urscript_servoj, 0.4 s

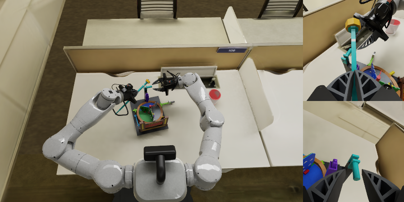R joints -14 -66 11 -39 45 -24 67, 594 -11 211, 8 91 -40, 90 10 43, 28. L joints 7 -24 -15 -112 -83 46 -6, 503 103 292, 55 -57 -61, -76 -65 -7, 8. Camera -106 45 1272, 48 -3 -87, -4 -100 1
servoj([-0.2411, -1.1476, 0.1893, -0.6829, 0.7815, -0.4129, 1.1662]) # right
rq_move(175) # right
servoj([0.1140, -0.4247, -0.2636, -1.9560, -1.4511, 0.8065, -0.1001]) # left
rq_move(233) # left

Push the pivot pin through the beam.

servoj([-0.2091, -1.1938, 0.1639, -0.6040, 0.7230, -0.5140, 1.1800]) # right
rq_move(176) # right
servoj([0.0923, -0.6900, -0.2765, -1.8615, -2.3413, 0.7802, 0.9159]) # left
rq_move(255) # left
